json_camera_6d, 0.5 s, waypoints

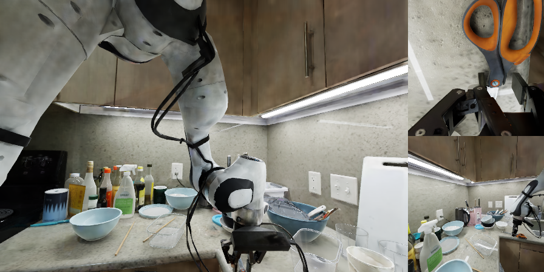R 114 403 498, -5 99 10, -100 -4 -6, 38. Camera 374, 3 -100 8
{"arm": {"position": [0.114, 0.403, 0.498], "rotation": [0.056, 0.107, -0.993, -0.997, -0.042, -0.061], "gripper": 0.038}}

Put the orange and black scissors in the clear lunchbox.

{"arm": {"position": [0.114, 0.400, 0.496], "rotation": [0.062, 0.104, -0.993, -0.997, -0.039, -0.067], "gripper": 0.000}}
